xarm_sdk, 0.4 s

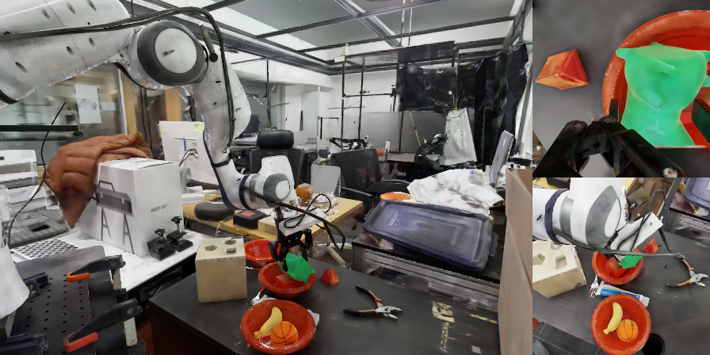R 686 22 78, 14 -13 -98, -97 17 -16, 70. Camera 153 -585 525, 56 80 -21, 82 -58 -2
arm.set_servo_cartesian([685.5, 22.1, 77.9, -170.6, -5.7, -100.9])
arm.set_gripper_position(673)

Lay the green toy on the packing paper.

arm.set_servo_cartesian([685.5, 20.0, 62.9, -170.3, -5.8, -100.9])
arm.set_gripper_position(677)
